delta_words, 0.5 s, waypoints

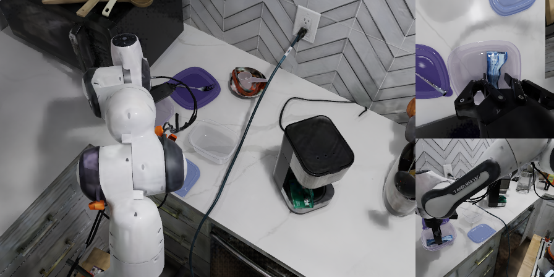R -232 1211 883, 0 100 -2, -79 -1 -61, 58. Camera 1237, 0 84 55, 100 0 0

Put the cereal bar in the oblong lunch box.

R right 1 down 7 away 1 tipaway 1 close 5
